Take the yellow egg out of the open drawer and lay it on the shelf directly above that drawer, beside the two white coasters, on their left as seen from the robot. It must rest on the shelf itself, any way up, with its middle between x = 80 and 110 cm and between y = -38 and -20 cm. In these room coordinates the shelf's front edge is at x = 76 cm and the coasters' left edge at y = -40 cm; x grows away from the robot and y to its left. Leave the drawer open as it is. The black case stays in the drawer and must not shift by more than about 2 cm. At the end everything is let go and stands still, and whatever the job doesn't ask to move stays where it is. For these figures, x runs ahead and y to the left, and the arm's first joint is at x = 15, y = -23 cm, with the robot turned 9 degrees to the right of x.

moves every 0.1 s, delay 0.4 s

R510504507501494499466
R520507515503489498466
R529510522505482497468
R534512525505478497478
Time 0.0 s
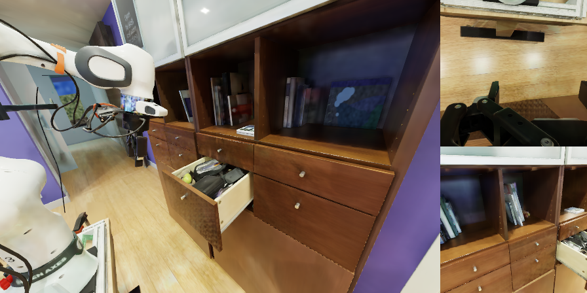C521 R422554362474596488434491575088e349470296

R535513525505476497487
R536512525505475498500
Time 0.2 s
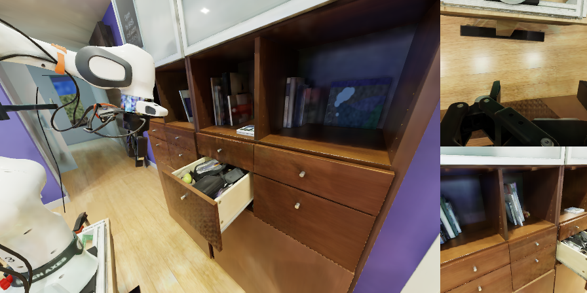C521 R423555363475596489433491574080e349470296

R535512524505474497500
R534511523505474497500
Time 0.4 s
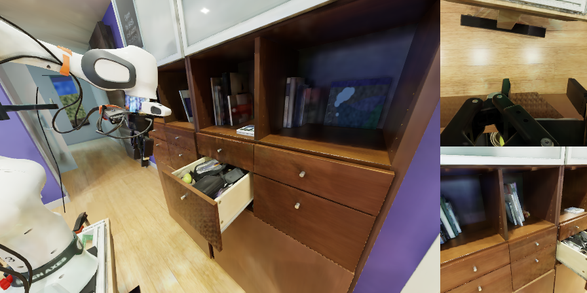C521 R427556366477597490427490568062e352469298

R533512522505474497500
R532512522506474497500
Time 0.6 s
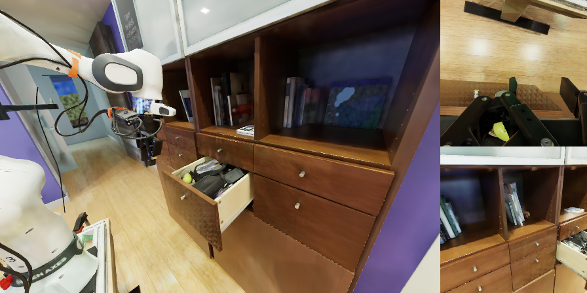C521 R431558370480598490419490558053e356467300

R532514522506474497500
R532516522506474496500
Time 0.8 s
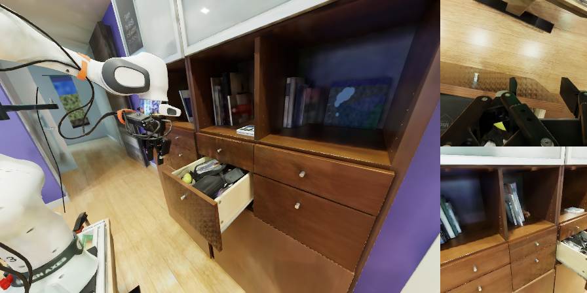C521 R436560373483598491413489548053e360466303

R530517520505476496500
R527517518504479497500
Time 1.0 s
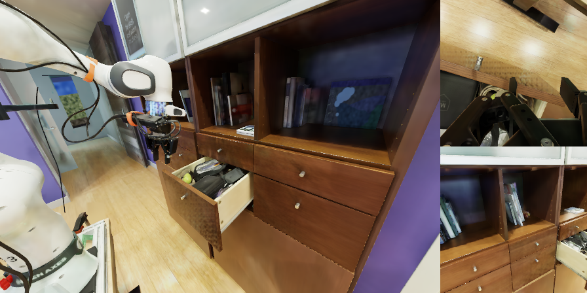C521 R440562377485599492407489536053e363465305

R523515515503482497500
R518511511503487498500
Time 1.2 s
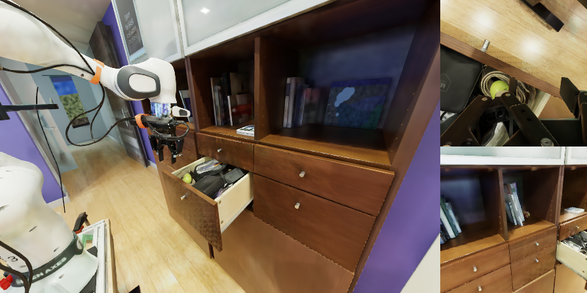C521 R444564380488599494403490524053e367464307

R515509509502489498500
R512508508502491498500
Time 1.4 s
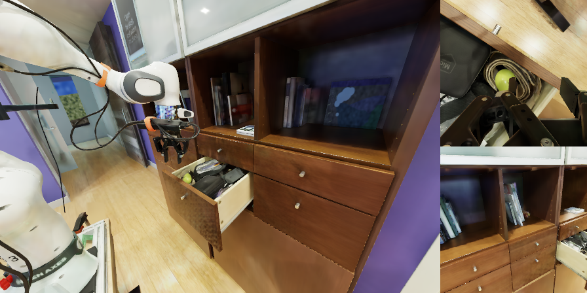C521 R448566383490599495401491513053e370463309

R511507507502492498500
R510507506502493499500
